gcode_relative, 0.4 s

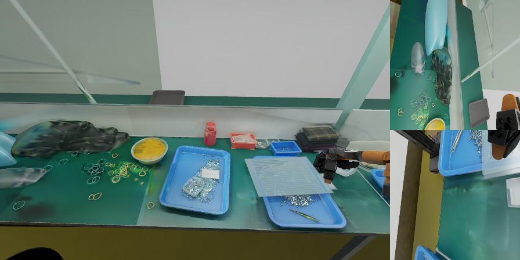R 662 -625 855, -51 24 -82, -59 60 54, 114, tips -95 -59 161, -152 -178 141, -128 -198 133, -38 -90 41, -19 -109 34. L 792 655 1558, 58 5 -81, 63 60 49, 49, tips -96 74 149, -102 123 152, -77 141 150, -38 91 41, -19 109 34. Base. Camera 93 2 1549, 81 0 -59, 0 -100 0

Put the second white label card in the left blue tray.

T1 G91 G1 X-31.4 Y-5.4 Z-0.3 A0.1 B0.2 C0.4 S113.1
T1 M100 (index) -1.5 -0.8 -2.6
T1 M100 (middle) -2.0 -0.9 -4.0
T2 G91 G1 X0.0 Y0.0 Z0.0 A0.0 B0.0 C0.0 S47.6
